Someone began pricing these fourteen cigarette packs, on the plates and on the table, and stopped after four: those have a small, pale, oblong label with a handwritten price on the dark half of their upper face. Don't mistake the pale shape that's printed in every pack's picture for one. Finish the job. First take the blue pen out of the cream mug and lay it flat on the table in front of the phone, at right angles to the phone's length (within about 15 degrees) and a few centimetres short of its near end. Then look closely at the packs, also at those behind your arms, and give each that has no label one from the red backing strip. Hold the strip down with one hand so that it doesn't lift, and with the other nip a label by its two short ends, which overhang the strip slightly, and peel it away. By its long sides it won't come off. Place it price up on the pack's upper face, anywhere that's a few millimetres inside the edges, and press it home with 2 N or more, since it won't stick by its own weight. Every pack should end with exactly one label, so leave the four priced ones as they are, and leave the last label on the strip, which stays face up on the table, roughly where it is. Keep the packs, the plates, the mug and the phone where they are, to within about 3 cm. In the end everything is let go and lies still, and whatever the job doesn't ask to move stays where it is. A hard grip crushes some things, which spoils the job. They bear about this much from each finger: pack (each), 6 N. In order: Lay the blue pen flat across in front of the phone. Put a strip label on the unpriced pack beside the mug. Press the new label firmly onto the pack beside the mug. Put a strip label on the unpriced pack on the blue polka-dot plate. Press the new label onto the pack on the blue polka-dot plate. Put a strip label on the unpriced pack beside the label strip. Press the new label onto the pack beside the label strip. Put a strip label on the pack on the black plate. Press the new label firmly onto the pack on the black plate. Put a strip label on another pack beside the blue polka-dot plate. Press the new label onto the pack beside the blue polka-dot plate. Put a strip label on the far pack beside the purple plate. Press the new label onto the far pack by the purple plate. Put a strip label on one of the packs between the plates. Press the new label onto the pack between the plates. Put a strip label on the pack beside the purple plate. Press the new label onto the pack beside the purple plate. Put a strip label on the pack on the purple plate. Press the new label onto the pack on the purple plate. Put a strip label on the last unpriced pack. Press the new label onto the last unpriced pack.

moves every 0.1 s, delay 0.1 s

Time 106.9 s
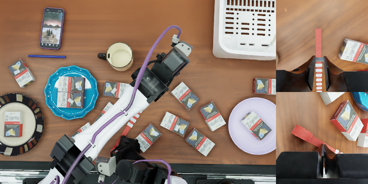C586 R477707224436567538499450587000 L515697278525590535584497446019

L466478475494504505490
L463477472494504504490
L465478473495504503490
L465484471494505503490
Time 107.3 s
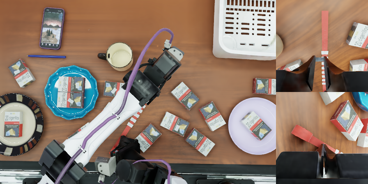C586 R477707224436567538499450587000 L504694272520594529583500444019

L466488471493505504490
L467490471493506504490
L466490471493505504490
L465490469492505504490
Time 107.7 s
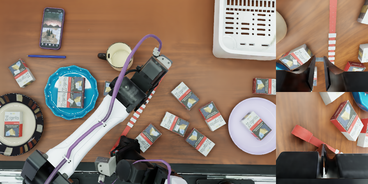C586 R477707224436567538499450587000 L493694265515596523581502441019

L465489469492505504490
L465490469492505504490
L464492468492506504490
L464493467492506504490
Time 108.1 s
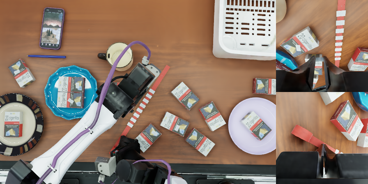C586 R477707224436567538499450587000 L484693258511598518579502438019

L464495467492506504490
L465497468492505504490
L475497476493504503490
L480500479493503503490
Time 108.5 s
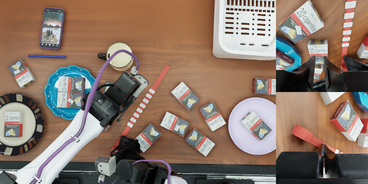C586 R477707224436567538499450587000 L472694250506599511576503435019

L483504481494503502490
L487503483494502502490
L490503486496502501490
L495502492498501499490
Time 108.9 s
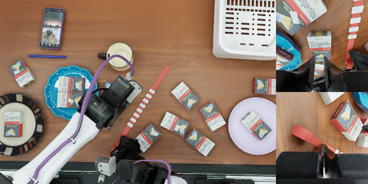C586 R477707224436567538499450587000 L468696246503600507574503433019

L496505492
L497507493
L500506495497501499490
L501505496497501499490
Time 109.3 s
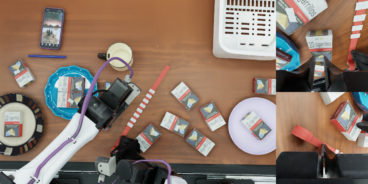C586 R477707224436567538499450587000 L467699245503600507574503432019

L500506495496500500490
L499506494495500500490
L498508492494500501490
L497510491494500502490
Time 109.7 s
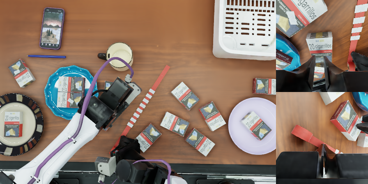C586 R477707224436567538499450587000 L467699246504600508574503432019

L497512491493500502490
L497512490493500502490
L497510490494500502490
L497508491494500502490
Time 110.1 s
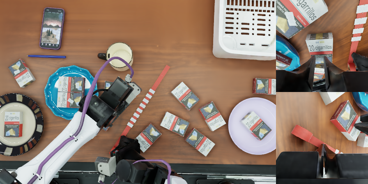C586 R477707224436567538499450587000 L467701246503600506574502432019

L498506491494500502490
L498506492495500502490
L498505492495500501490
L499504493495500501490
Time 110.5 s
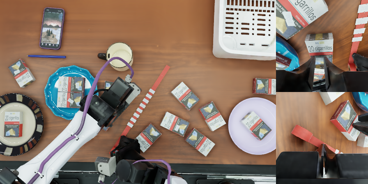C586 R477707224436567538499450587000 L467702245502600505574502432019

L499502494497500500490
L499501495
L499499497
L499499498
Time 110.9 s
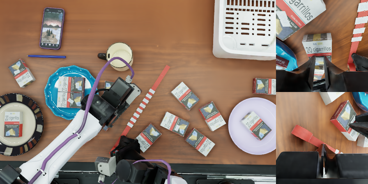C586 R477707224436567538499450587000 L467703244502600503573500432019

L499499498
hold
hold
hold
L499499500500500500514
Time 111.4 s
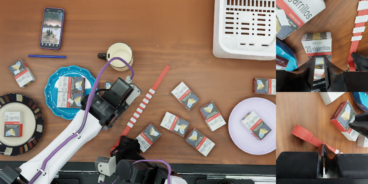C586 R477707224436567538499450587000 L467703244502600502573500432019

L500499500500500500512
L501495501501500499511
L502490503503500498500
L502491503503500498500
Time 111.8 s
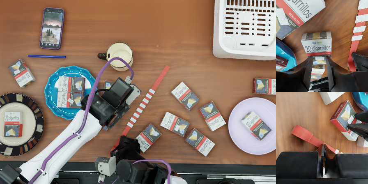C586 R477707224436567538499450587000 L467703244502600502573500432030

L502491503503500498500
L502491503503500498500
L502492502
L502492502
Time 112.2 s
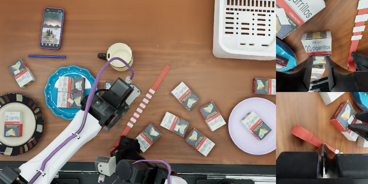C586 R477707224436567538499450587000 L467702244502600502573500432030

L501493502
L501496502
hold
hold
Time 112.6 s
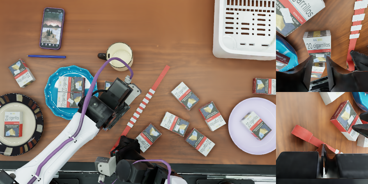C586 R477707224436567538499450587000 L467700244504600505573500432030

hold
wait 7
L498502497500500500470
L495502494500500500470
L495505494499500501480
